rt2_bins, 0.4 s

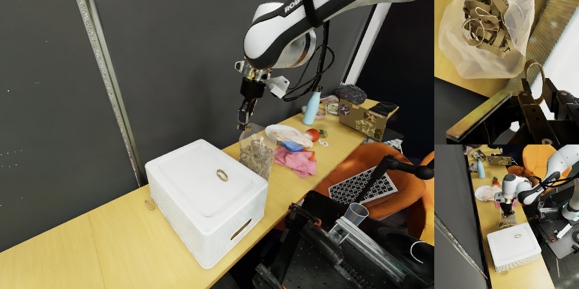R 603 -112 280, 9 6 -99, -31 95 3, 21. Camera 302 377 586, 54 -62 -57, -75 -66 2

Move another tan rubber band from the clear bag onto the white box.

0 142 169 115 127 133 129 254
